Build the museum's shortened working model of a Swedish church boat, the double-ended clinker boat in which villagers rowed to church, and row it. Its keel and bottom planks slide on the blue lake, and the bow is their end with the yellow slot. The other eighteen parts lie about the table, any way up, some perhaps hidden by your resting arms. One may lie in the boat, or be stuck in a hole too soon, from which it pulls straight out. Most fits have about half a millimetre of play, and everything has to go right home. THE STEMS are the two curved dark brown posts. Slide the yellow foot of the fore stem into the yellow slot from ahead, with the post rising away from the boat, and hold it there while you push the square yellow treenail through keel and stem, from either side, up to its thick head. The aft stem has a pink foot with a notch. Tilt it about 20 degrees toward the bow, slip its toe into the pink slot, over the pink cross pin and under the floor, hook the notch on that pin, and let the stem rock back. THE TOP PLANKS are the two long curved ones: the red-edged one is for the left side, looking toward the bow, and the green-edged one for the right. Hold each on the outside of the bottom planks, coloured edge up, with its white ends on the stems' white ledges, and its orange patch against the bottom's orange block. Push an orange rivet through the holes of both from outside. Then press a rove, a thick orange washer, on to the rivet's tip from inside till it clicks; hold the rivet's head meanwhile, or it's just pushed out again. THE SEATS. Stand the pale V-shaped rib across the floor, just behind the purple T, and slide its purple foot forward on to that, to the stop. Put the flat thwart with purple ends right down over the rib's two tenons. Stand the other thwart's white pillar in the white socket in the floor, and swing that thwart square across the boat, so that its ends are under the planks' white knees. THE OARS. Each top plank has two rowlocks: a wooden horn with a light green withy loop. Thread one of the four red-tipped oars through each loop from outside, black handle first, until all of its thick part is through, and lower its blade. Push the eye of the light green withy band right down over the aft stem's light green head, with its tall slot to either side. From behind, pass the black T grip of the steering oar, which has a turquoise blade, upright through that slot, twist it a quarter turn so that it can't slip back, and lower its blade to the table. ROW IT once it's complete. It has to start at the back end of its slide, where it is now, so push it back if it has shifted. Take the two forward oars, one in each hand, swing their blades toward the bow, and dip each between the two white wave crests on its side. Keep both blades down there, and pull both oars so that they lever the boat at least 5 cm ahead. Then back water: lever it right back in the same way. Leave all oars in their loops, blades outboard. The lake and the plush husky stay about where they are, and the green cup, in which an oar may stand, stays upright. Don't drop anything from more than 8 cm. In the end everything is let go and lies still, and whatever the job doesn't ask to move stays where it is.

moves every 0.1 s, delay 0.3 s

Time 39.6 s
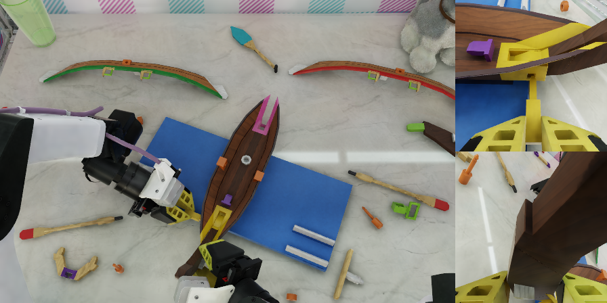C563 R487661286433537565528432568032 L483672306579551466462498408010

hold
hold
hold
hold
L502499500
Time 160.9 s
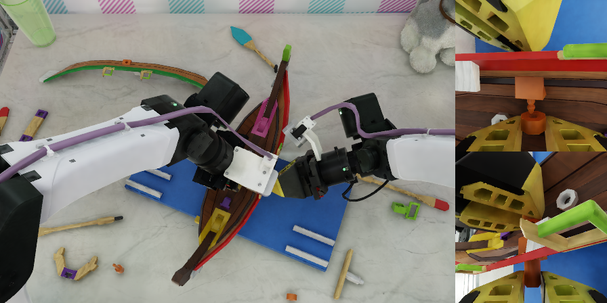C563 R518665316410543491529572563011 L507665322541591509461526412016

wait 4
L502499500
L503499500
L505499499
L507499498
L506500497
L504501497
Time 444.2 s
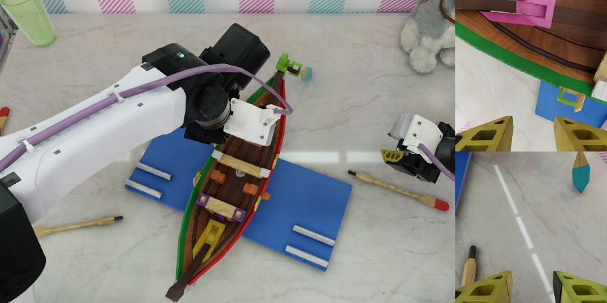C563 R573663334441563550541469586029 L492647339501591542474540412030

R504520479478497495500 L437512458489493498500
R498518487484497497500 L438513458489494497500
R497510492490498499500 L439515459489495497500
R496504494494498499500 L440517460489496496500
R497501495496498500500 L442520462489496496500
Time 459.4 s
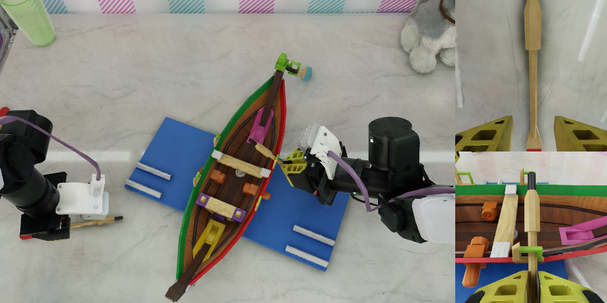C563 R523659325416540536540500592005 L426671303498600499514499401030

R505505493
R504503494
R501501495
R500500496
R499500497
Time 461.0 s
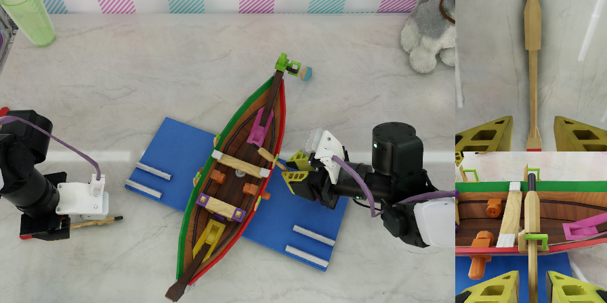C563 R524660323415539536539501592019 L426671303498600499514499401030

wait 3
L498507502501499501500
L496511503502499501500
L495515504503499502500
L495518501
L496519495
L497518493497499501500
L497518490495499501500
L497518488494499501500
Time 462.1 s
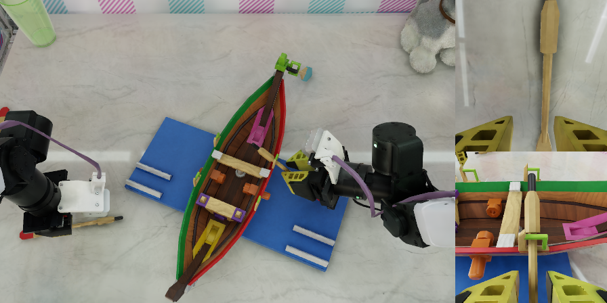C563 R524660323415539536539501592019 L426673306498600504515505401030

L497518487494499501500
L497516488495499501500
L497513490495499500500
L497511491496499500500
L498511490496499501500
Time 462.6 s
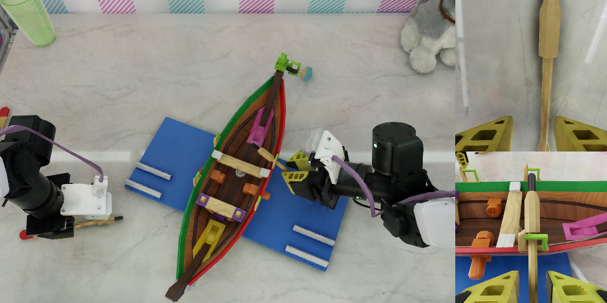C563 R524660323415539536539501592019 L426675305498600503515504401030

L498511491496499501500
L498511490496499501500
L499509492496499500500
L499505495
L499502498
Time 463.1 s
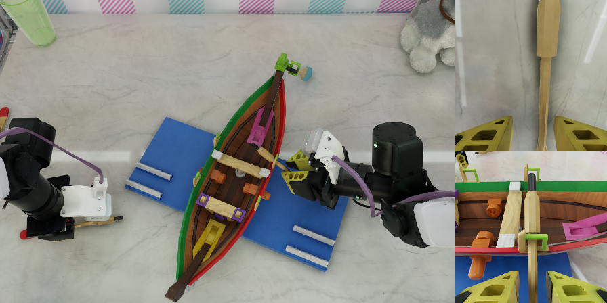C563 R524660323415539536539501592019 L426677304498600502515503401030

hold
hold
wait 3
L500500500500500500470
L500500500500500500470
L500500500500500500490
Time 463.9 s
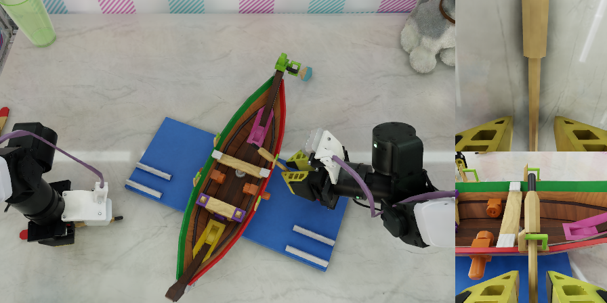C563 R524660323415539536539501592019 L425679302498600500516500401030

hold
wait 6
R510500492497500499500 L501489496498501500496
R520501484494499498500 L501478492497501500496
R531494485491504496510 L509464505505505499496
R536486490491508494510 L517451522515510499496
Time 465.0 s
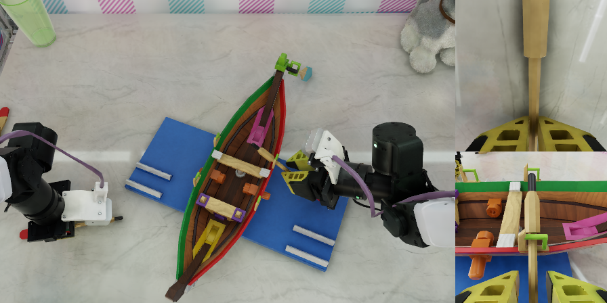C563 R524660323415539536539502592019 L425679302498600500516500401005

R548482495490515491505 L531445545525514498496
R560484498488520489500 L544445558529518498496
R572487504487525485500 L553450565530519496496
R578489507487526482500 L556452572533519495496
R581496505484526479500 L559453577535519494496
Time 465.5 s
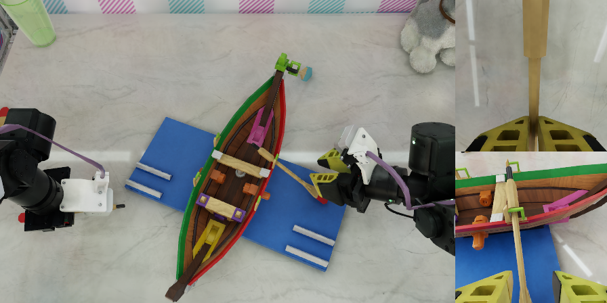C563 R539655321422545543551507585029 L430667308498599512508512401005

R583501501482525478500 L563454581537520493496
R584507498479522475500 L564459580537521492496
R585510496476520474500 L563461578537522492496
R583517494470517473500 L556469567535520492496
R582521490466514473500 L552474558532519491496
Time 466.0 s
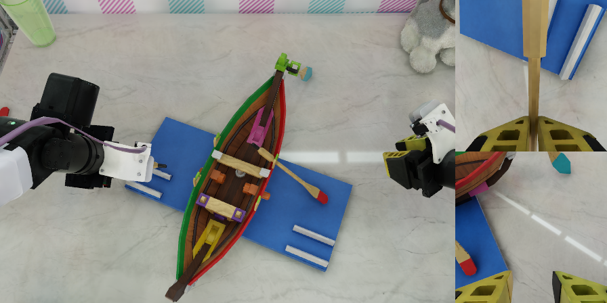C563 R572649326451563560580505559029 L451657328510591541486542411005

R580525489462510474500 L538485539524515492496
R579528488459506476500 L525499521515512494496
R569532490459502480500 L518499510510509496496
R560534490460498484500 L516493508508507496496
R543533491467496489500 L516485510509506495496
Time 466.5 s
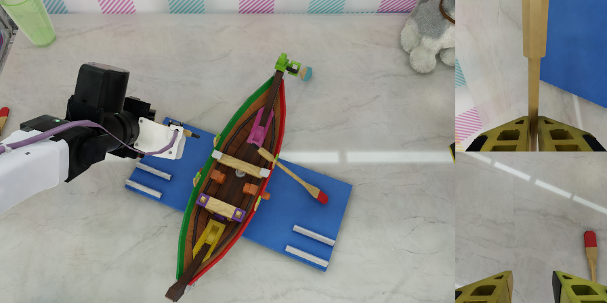C563 R605655330485589542592497538029 L464656345523576561474565428005

R531530491472495492500 L515484510508506495496
R517521489479495495500 L515486508507506496496
R510514491484496497500 L514487507506506496496
R505505489488497498500 L512488507506505496496
R502500489490497498500 L509491505504503497496
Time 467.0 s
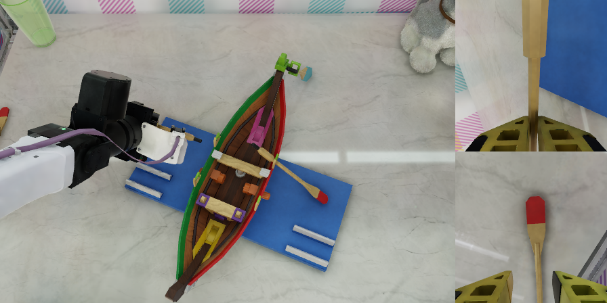C563 R625670335498600510593498538029 L465659346525574562472567431005

R501498487491497498500 L506493503503502498496
R500497487491497498500 L503496501
R500497488492497499500 L501498501
R499497488492497499500
R499499489493497499500
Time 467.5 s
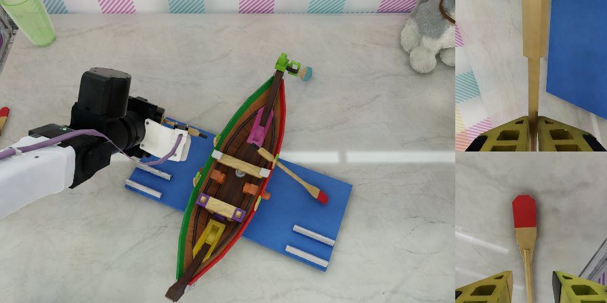C563 R627673335499600505592499538029 L468656347530570564472571435006

R497501489493498500500
R498501491495499501500
R498500495497500501500
R499499498
hold
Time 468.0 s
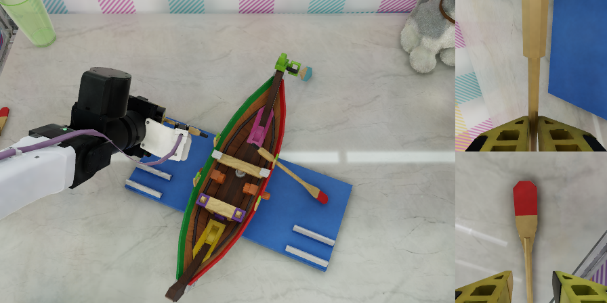C563 R627672333501600500592499540029 L469656347531570564472571436006

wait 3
L502499499
L505498498500499501496
L505498498
L505499499
L503499499
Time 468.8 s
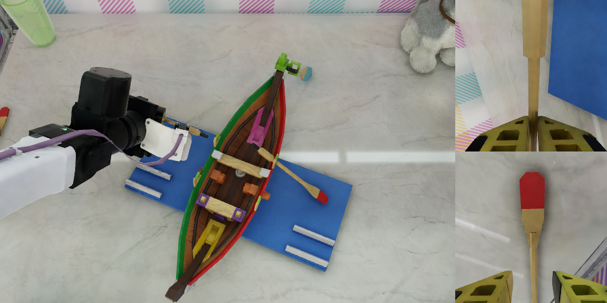C563 R627672332500600497591501540029 L469656347531570564472571436006

L502498500500497501496
L500498500500497500496
L498499501500497500496
L497499501500497500496
L497499501500497500496
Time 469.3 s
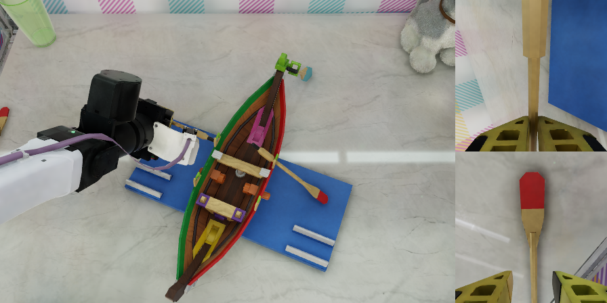C563 R627672332500600497591501540029 L472656346532570564470571437006

L497499501500497500496
L498499501500497500496
L498499501
L498499501
L498498501
L498499501
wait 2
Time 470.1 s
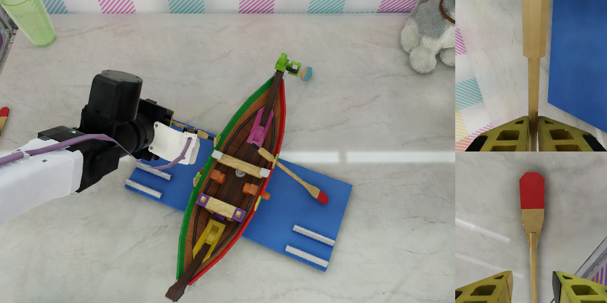C563 R627672332500600497591501540029 L472656346531570564471571436006

hold
L499498501
L498497501
L498497501
L498497501
L499497501
L499497500
L500496500
L500496501
L500495502
L500496502
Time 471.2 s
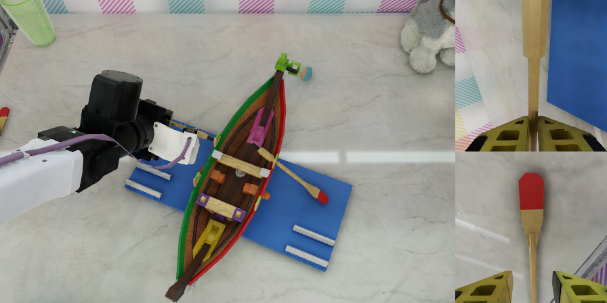C563 R627672332500600497591501540029 L472656346531571564471571435006

L500497501
hold
hold
hold
hold
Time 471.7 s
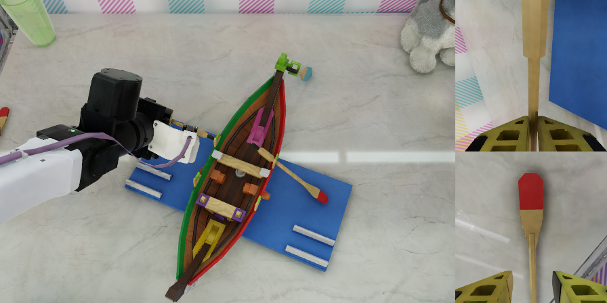C563 R627672332500600497591501540029 L472655346531570564472571436006

L502500499
L504501498
L507501497
L508501496
L508501496
L506501497
L504501498
L504501498
L503501498
L502501499
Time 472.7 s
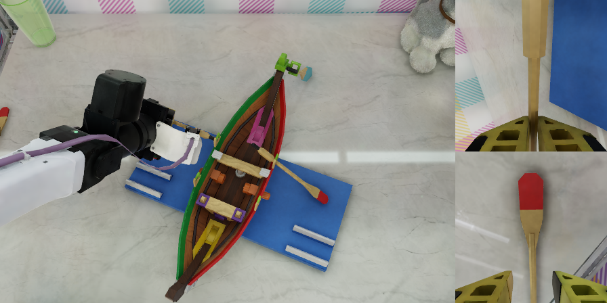C563 R627672332500600497591501540029 L473655346530570565470571436006

hold
hold
hold
L503501498
L507501497500498500496
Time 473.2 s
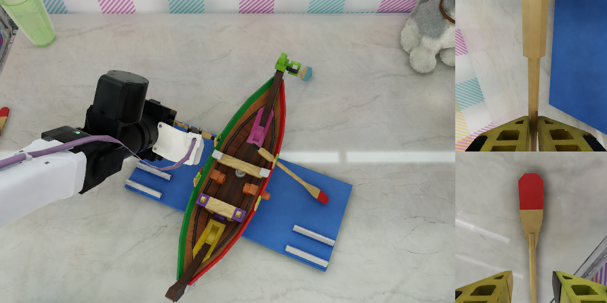C563 R627672332500600497591501540029 L474655345530570564471571436006

L510501496
L511501495
L510501496
L510502496
L512501496
L514502495
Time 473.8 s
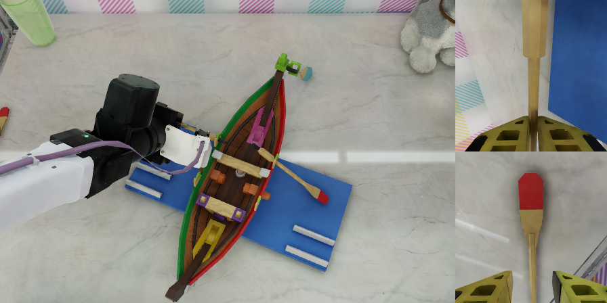C563 R627672332500600497591501540029 L477655344529570565472571436006

L515502495
L514502496
L513502496
L514502496499503499496
L515502496499504499496
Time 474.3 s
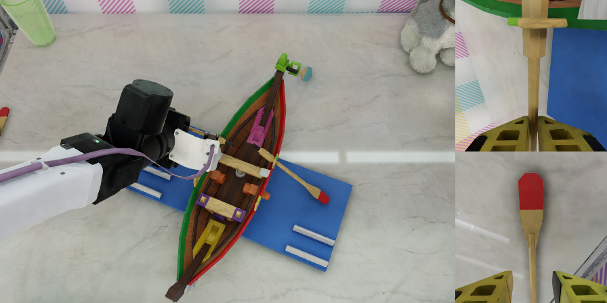C563 R627672332500600497591501540029 L480655342527570566473572436006

L516503496499504499496
L516503496499505499496
L514503497498505499496
L513503498498505499496
L513503498498505498496
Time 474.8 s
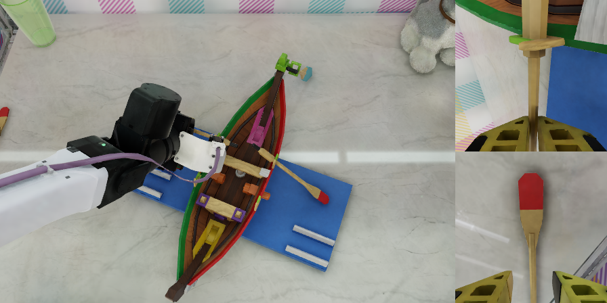C563 R627672332500600497591501540029 L482655341526570567473572436006

L513503498498505499496
L513503498498505499496
L512503498498505498496
L506503500499503499496
L498505501
L496503502
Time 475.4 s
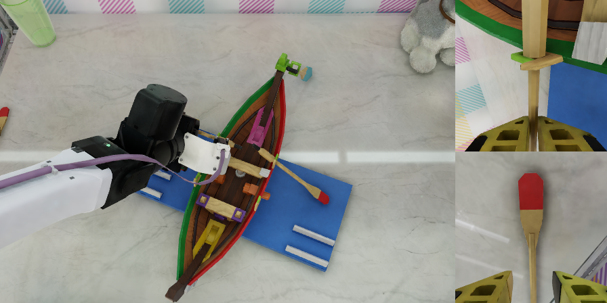C563 R627672332500600497591501540029 L485655340528570566472572436006

L496502503
L496501503
L497501502
L497500502
L498499502
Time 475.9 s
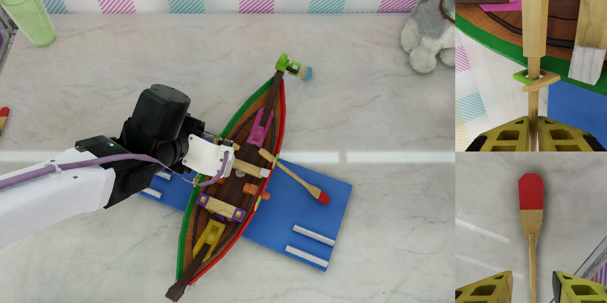C563 R627672332500600497591501540029 L486655339531570564471571436006

L498499502
L498499501
L498500501
hold
L502501501498500492496
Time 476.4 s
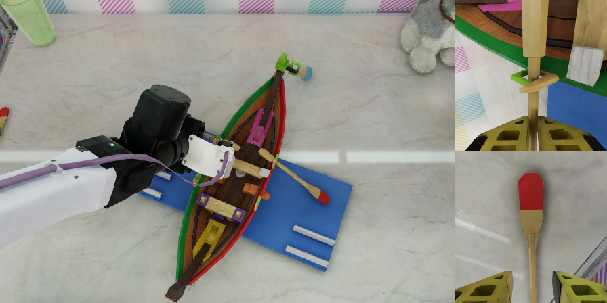C563 R627672332500600497591501540029 L486655339531570564471571436006

L505502501496501484496
L506504500493501478496
L507508496490502474496
L509507495489502473496
L510505495489502472496
L510505495490502472496
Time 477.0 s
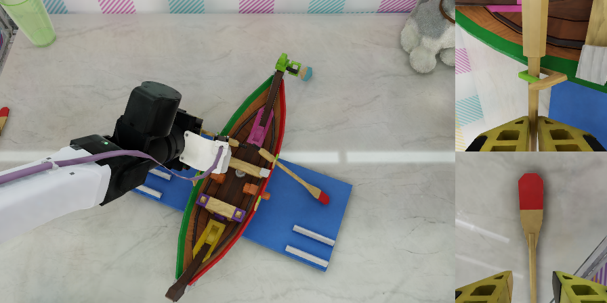C563 R627672332500600497591501540029 L486656341538569562478572434006

L510504495490502472496
L509504495491501475496
L507504494491501478496
L506503495493501483496
L504504495494500488496
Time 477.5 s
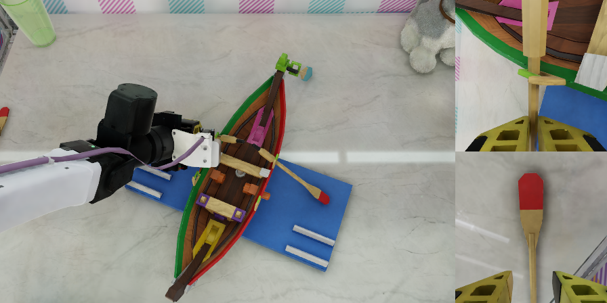C563 R627672332500600497591501540029 L487659340557563554497566425006

L502505495495500492496
L500506495496499494496
L500506495496500495496
L499506495496500496496
L499505495497500496496
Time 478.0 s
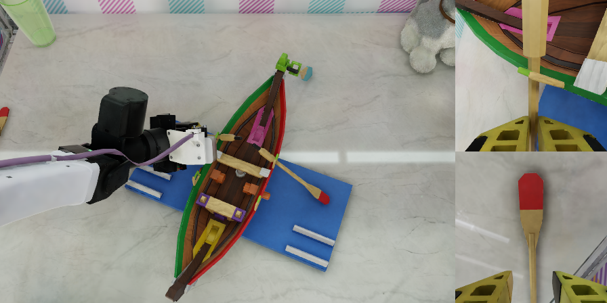C563 R627672332500600497591501540029 L488660340565558550506561421006

L499505495497499497496
L499505495497499497496
L499505495496499497496
L499505495497500498496
L500504495497500498496
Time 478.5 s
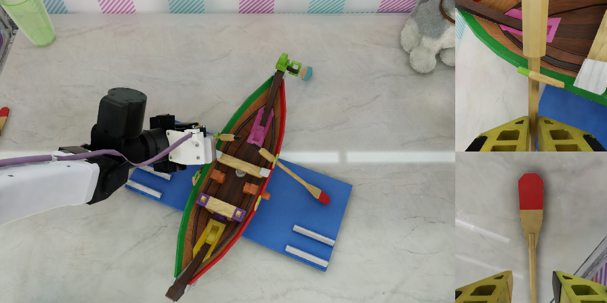C563 R627672332500600497591501540029 L488661340566557550507561421006

L500504495
L501503496
L501502497
L501502497
L500503497
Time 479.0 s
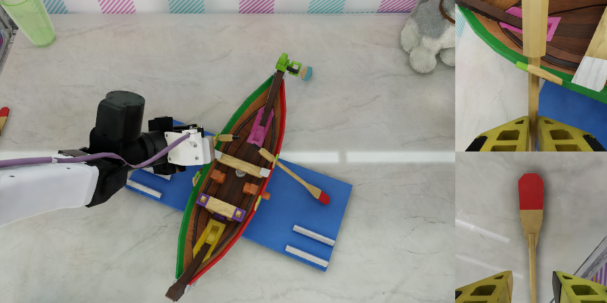C563 R627672332500600497591501540029 L488661340566556550510559420006

L500502498
L500502498
L500502498
L500502498
L500502498
L500502498
L500502498
L500502498
L500502498
L500502499
L500502499
L499502499
L500501499
L501500500
L501501500500500500516
L500501500500500500516
L499500501500500500512
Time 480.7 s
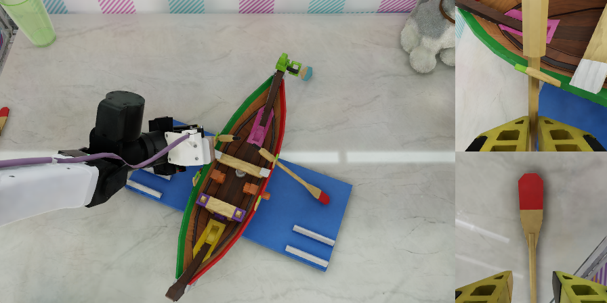C563 R627672332500600497591501540029 L488661339567556549510559420006

L500498502
L501496503
L502496503
L501496503
L501496503
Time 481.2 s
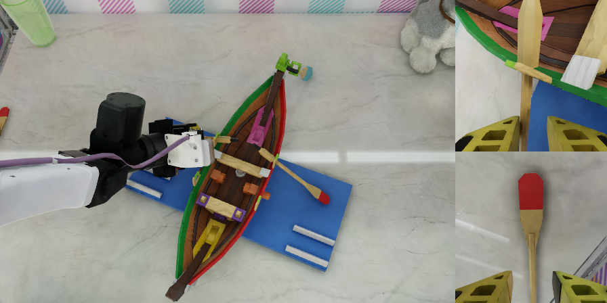C563 R627672332500600497591501540029 L487662338567557548509557419020

L501496503
L501496503
L501496503
L501496503
L501496503
L501497502
L501497502
L501498502
L500498501
hold
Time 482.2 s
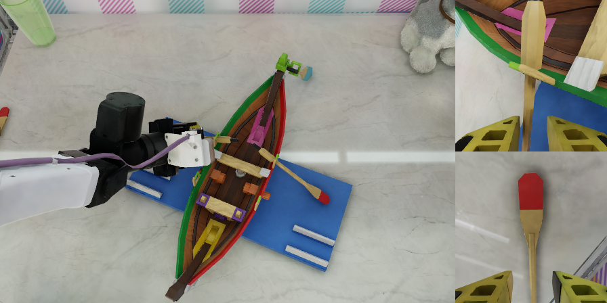C563 R627672332500600497591501540029 L488662339567556549510558419020

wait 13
R500506502501499499500
R501511503
R501515504
R500518502501499500500
R499518499
R497520496
R497520494497499501500
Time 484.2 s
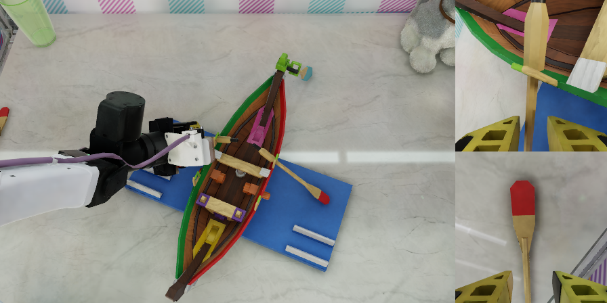C563 R628672334502600500591498541029 L488662339567556549510558419020

R496521493496499502500
R496522492495499502500
R496522492496499502500
R496520492496499502500
R496518492496499502500
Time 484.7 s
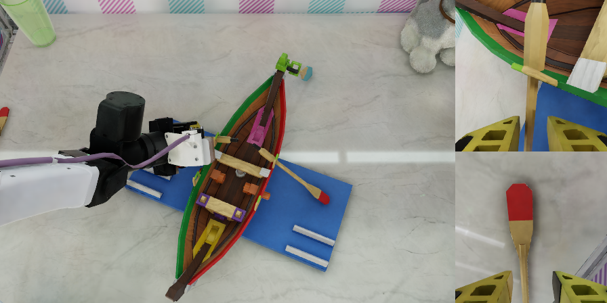C563 R628674334503600501591497540029 L488662339567556549510558419020

R497516494496499502500
R497515494496499502500
R497515494496499502500
R497513494497499502500
R498508496
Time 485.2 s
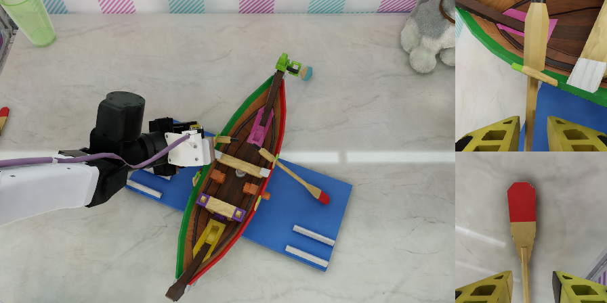C563 R628676334502600500591498541029 L488662339567556549510558419020

R499503498
hold
hold
hold
hold
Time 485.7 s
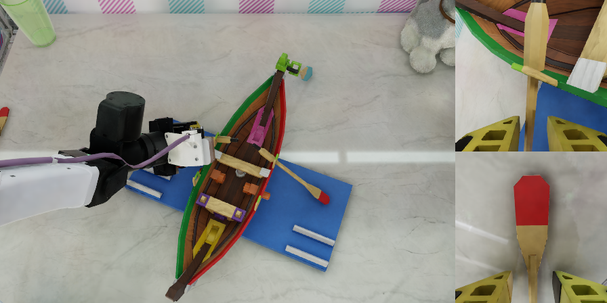C563 R627680332500600497591501541029 L488662339567556549510558419020

R499500500500500500470
R500500500500500500470
R500500500500500500490
R500500500500501500495
R500500500500500500495
R500500500500500500495
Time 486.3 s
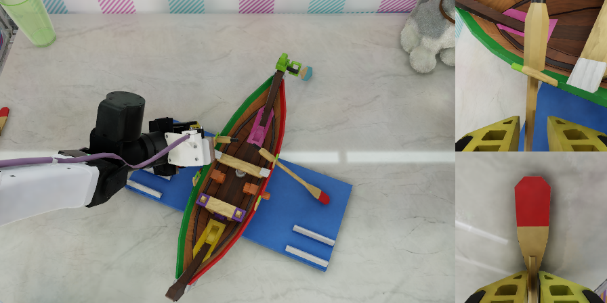C563 R627680332501600497591501542005 L488662339567556549510558419020

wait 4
R497489501501499501495 L493497493500501501500
R495477502502498503495 L487492485500503501500
R475469498510491508495 L482483476505507502508
R456462495518485513495 L479483468508511503508
R435451485527478519495 L486478456514517504505
R423443485533474522495 L495472449520522505500
R418441487536472525495 L507463444526524505500
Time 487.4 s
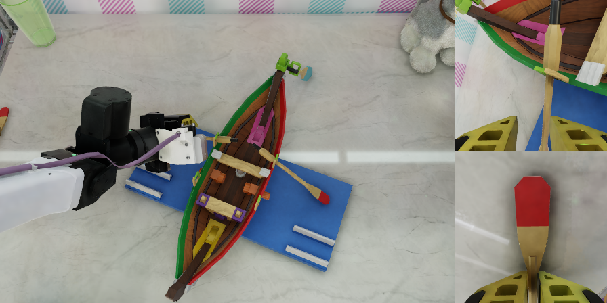C563 R626679331498600497590503543005 L486655338568553551509563423024

R417443487536471527495 L514458444529524504500
R417444487533473529495 L521458447530523504500
R416444485530474530495 L527460449531523504500
R416442485525477531495 L530465457530520503500
R416441482519479532495 L532468464530517502500
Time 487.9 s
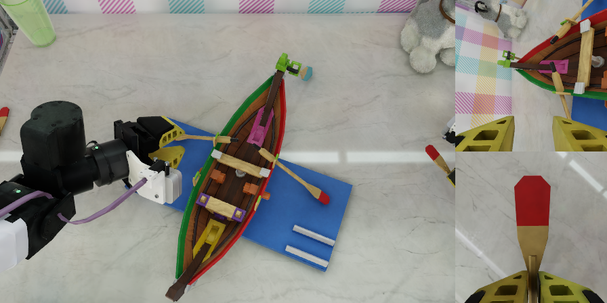C563 R596663319468592524571507570005 L484631321580533550492588454028

R417442481510483533495 L532478475525514500500
R418442481503486533495 L531480486523510498500
R419444482492491531495 L524489497517506498500
R421443482483494529495 L521499504510503500500
R423442486472499524495 L513503508506500500500
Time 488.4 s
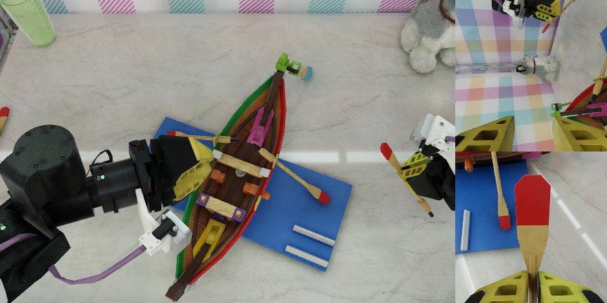C563 R566646315434569530546505589005 L496614304592516535485599494028

R425438492466503519495 L508500508504498499500
R429442497460508512495 L504498508504497499500
R435451498453511506495 L503499508502497499500
R444459501452514499495 L503501508502497500500
R452464502452515493495 L503501508501497500500
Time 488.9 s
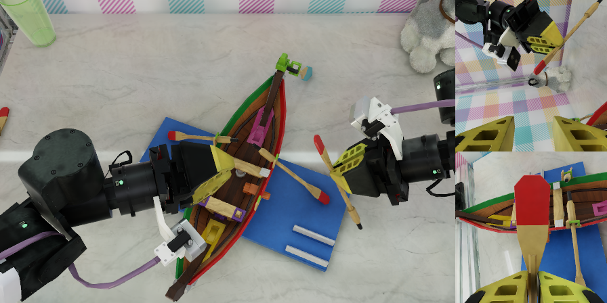C563 R534631308417555506532538587005 L502613301595512529486599505028

R461470504457516489495 L502501507
R468476505461516486495 L501500505
R476481507469515486495 L501499503
R482484508475513487495
R488487507484509491495
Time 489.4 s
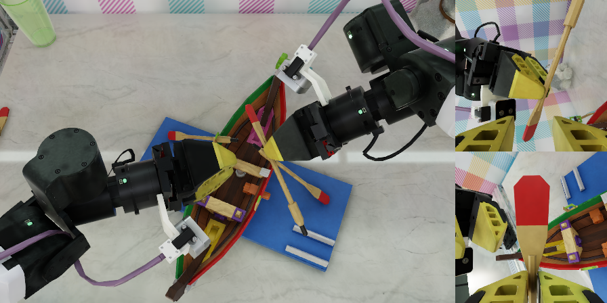C563 R512620311418555486542575552005 L502614303594512531486599506028

R491488507491506495495
R495490502495503498495
R497489500
R498489498
R498488498
